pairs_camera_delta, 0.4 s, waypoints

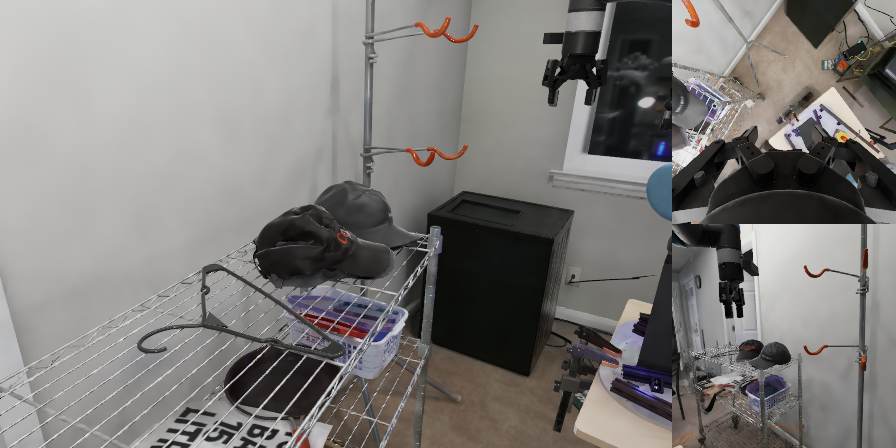R 553 -284 1078, 1 94 35, 99 -6 14, 85. Camera 406, 0 -94 -34

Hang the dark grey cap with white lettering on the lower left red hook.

position x=-47 y=-19 z=+17 rotation rx=+0.0 ry=-5.4 rz=-1.9
